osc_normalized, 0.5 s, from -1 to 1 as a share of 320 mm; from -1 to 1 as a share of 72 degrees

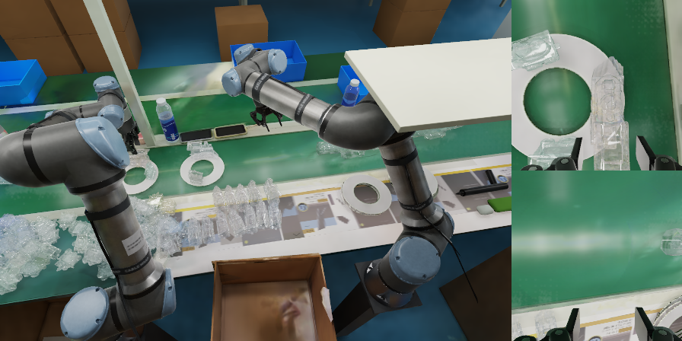R 610 -161 205, -24 -34 -91, 9 -94 33, 52. L 668 423 113, 0 0 -100, 99 -14 0, 51. Camera -221 47 960, 63 -10 -77, -16 -99 0

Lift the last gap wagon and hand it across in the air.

[0.000, 0.000, 0.000, 0.000, 0.000, 0.000, -0.19, -0.005, -0.001, 0.013, 0.005, -0.002, -0.015, -0.17]
